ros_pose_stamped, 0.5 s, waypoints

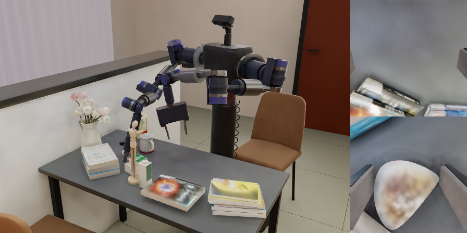R 627 -52 39, 23 -17 -96, -60 -80 0, 55. L 410 144 196, -17 11 -98, -90 39 20, 89. Camera 1327 1480 891, -53 -78 -34, -83 56 0
right_pose: {position: {x: 0.6269, y: -0.0518, z: 0.0387}, orientation: {x: 0.939, y: -0.312, z: 0.137, w: 0.044}}
right_gripper: {position: 0.0546}
left_pose: {position: {x: 0.4097, y: 0.1442, z: 0.1964}, orientation: {x: 0.543, y: -0.833, z: -0.091, w: 0.040}}
left_gripper: {position: 0.0895}

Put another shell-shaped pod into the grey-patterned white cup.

right_pose: {position: {x: 0.6112, y: -0.0574, z: 0.0466}, orientation: {x: 0.945, y: -0.311, z: 0.094, w: 0.043}}
right_gripper: {position: 0.0506}
left_pose: {position: {x: 0.4130, y: 0.1447, z: 0.1984}, orientation: {x: 0.545, y: -0.833, z: -0.089, w: 0.040}}
left_gripper: {position: 0.0900}
